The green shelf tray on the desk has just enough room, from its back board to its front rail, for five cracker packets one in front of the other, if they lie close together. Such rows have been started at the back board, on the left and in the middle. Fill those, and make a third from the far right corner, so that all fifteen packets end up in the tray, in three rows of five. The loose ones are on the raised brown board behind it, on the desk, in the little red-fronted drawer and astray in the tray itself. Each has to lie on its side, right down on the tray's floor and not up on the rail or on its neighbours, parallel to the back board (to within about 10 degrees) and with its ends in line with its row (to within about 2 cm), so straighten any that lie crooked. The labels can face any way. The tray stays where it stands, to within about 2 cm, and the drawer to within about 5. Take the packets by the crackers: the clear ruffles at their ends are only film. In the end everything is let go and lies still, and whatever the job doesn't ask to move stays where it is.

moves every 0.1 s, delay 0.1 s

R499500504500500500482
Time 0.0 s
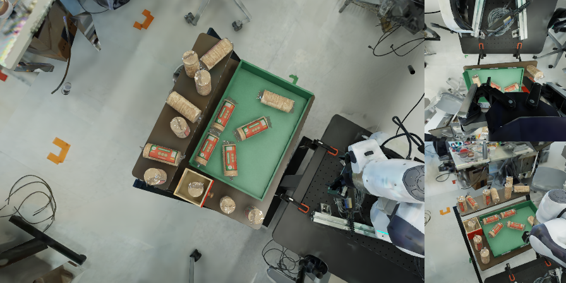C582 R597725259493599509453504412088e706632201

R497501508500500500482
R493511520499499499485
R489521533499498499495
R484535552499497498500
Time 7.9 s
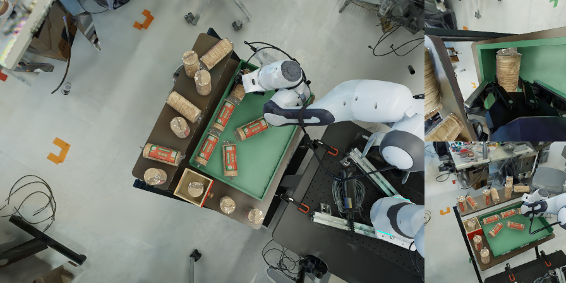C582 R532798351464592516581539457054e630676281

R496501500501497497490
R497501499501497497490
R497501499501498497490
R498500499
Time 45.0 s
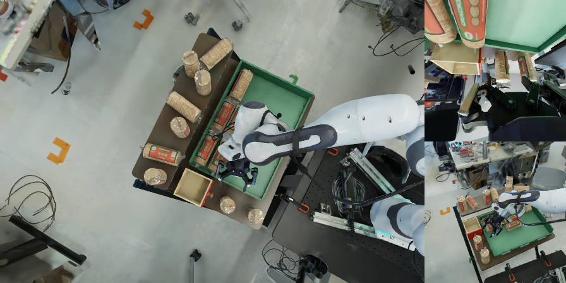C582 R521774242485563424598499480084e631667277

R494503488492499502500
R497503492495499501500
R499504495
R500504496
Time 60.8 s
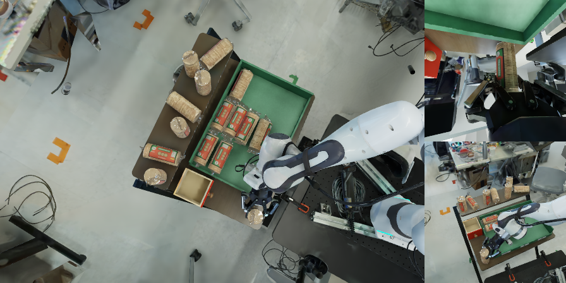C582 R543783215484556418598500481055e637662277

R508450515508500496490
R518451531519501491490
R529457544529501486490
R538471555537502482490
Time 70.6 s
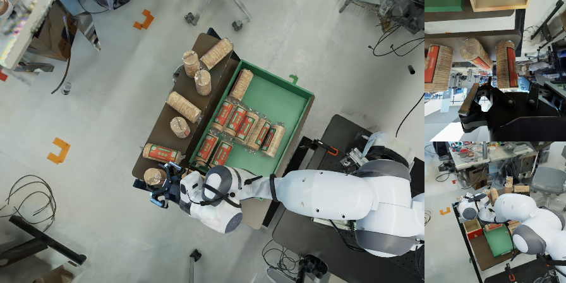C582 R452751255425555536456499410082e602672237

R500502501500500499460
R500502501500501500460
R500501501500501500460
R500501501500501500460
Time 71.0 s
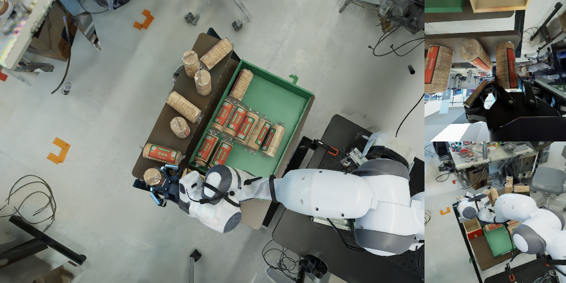C582 R452752255425556536457500410055e602672238

R500491500500501500460
R500482500500501500460
R505463503502500498490
R509445507504499497490
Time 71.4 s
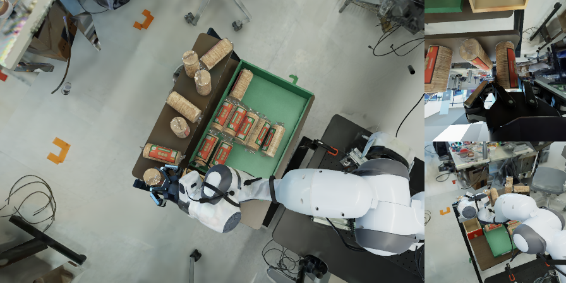C582 R451751254426557535457499410055e602671238

R526439520508497491490
R544442531512495485490
R564457540516492478490
R578471545518490474490
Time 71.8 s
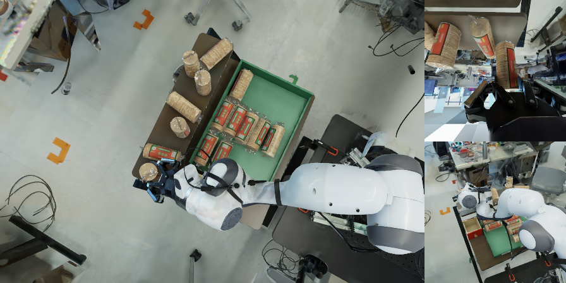C582 R453736260428559535461507408055e607665241

R586483546519489471490
R590490545519488469490
R590496543518487468490
R590499541517486467490
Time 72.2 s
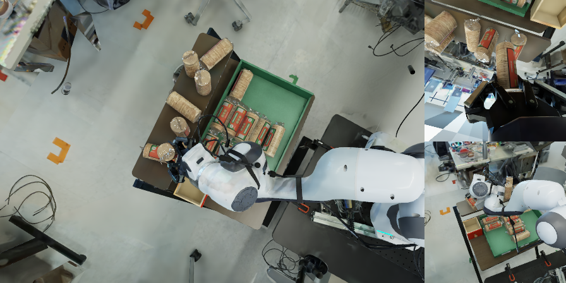C582 R468731275438568538474529408055e617653246

R588504540516485467490
R586508540516484467490
R583515539515483467490
R581519538514483467490
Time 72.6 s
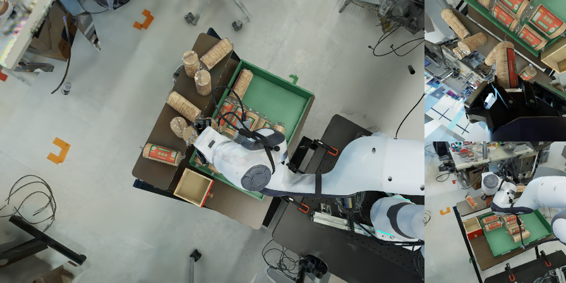C582 R490733292456580542505549413055e627645249

R578525537512483467490
R575528536510483468490
R571533535509482468490
R568536535508482468490
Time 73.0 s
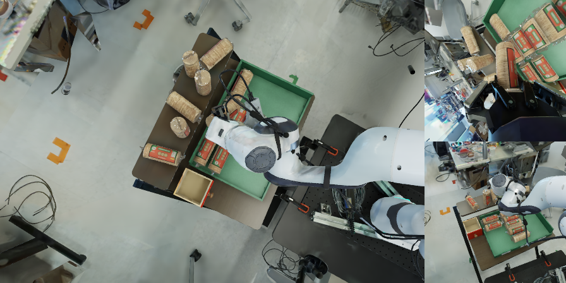C582 R507742303472585545533552421055e631643251

R564541534507483469490
R560546535506483469490
R557550536505483470490
R555552538505482470490
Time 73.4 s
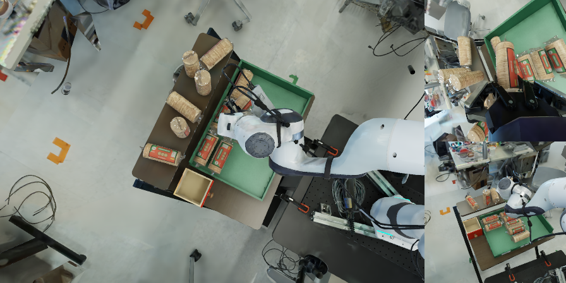C582 R526757315493589546565539435055e631645255

R552551539505482470490
R550548540504482471490
R543544539503484473490
R537541539503486475490
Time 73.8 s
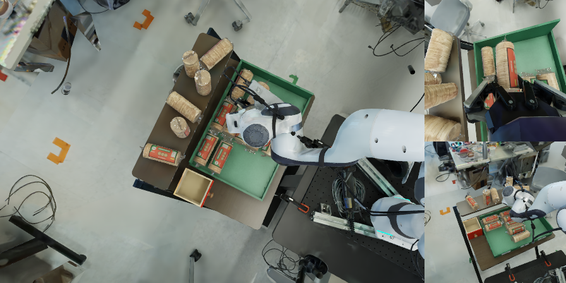C582 R540773323508588547583520447055e629651260

R523539534503489481490
R511539530504492486490
R500532524505495492490
R494525519505498495490
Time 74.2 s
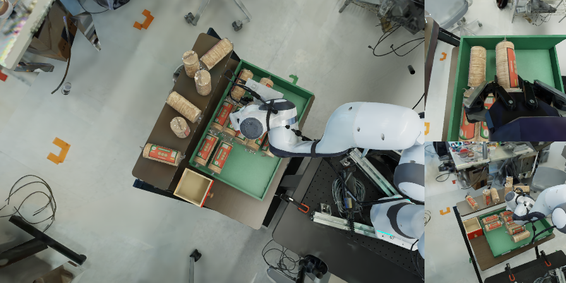C582 R549789331520586547591501459055e624661266

R491515516506499497490
R491507514506499498490
R493500514506499498490
R494498513506500498490
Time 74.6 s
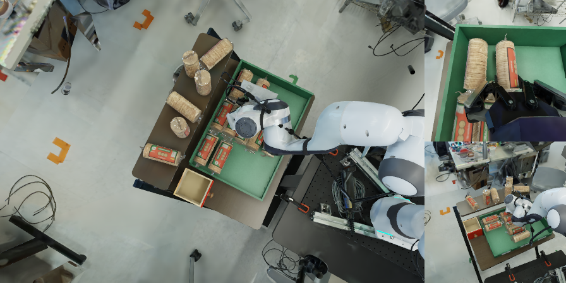C582 R547797333521586547592499460055e621668269

R493497513506500498490
R491497513506500498490
R490496513505499498490
R490496512505500498490
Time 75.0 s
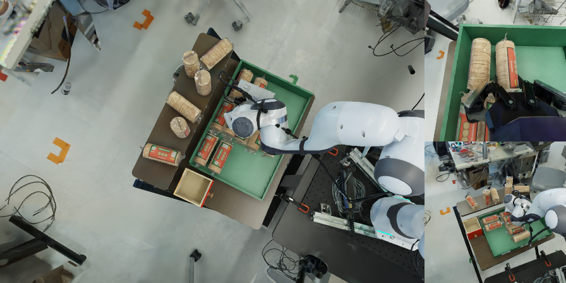C582 R545798334521585547592499460055e620670269

R493496511505500499490
R496496509505501499490
R499496508504501499490
R500496507504501499490
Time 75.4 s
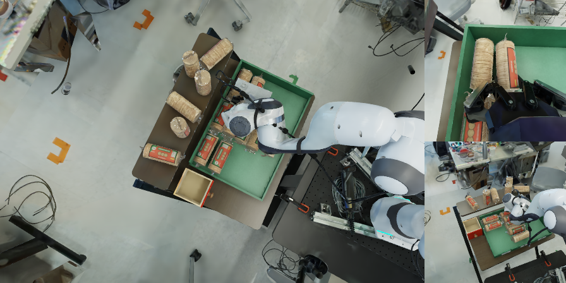C582 R543798335521585548592499461055e619672269

R500496507504501498490
R500496506504501498490
R501496506504500499490
R501497505503500499490
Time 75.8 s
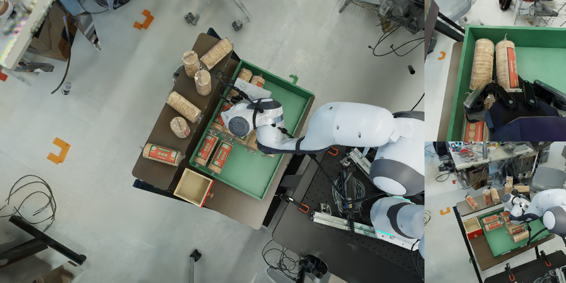C582 R542798336522584549592499461055e618672269

R502497504
R502497503
R501497501
R501498500
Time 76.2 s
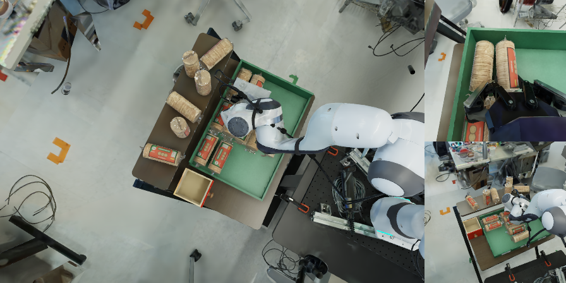C582 R542797337523583550592499461055e617673268

R500498499
R500498498
R500498498
R501498498
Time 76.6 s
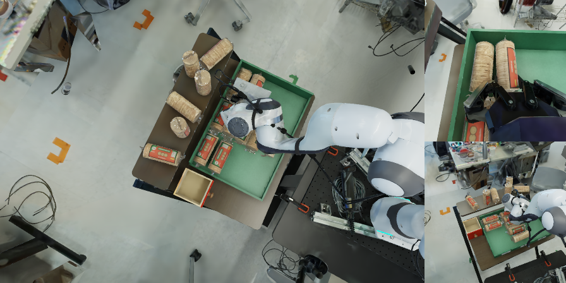C582 R542797337523583551592499461055e617672268

R501498498
R501498499
R501498499
R501498499
R501498499
R501498499
R501498499
R501499499
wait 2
R502500499
R502500499
R502500499
hold
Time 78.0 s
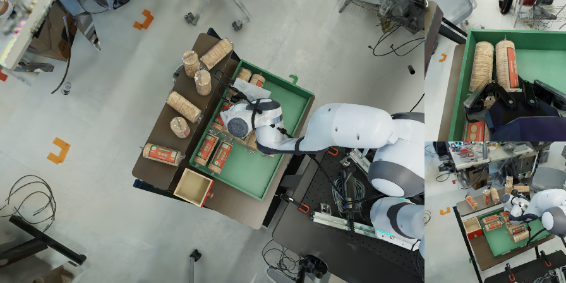C582 R542797337523583551592499461055e617672268

hold
hold
hold
hold
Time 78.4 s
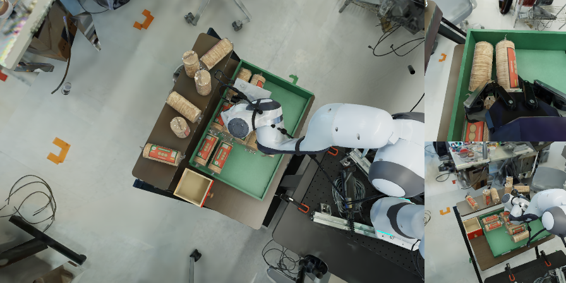C582 R543797337523583551592499461055e617672268

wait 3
R500501499500500501514
R502500499500500500508
R502491499500500500508
R501482499
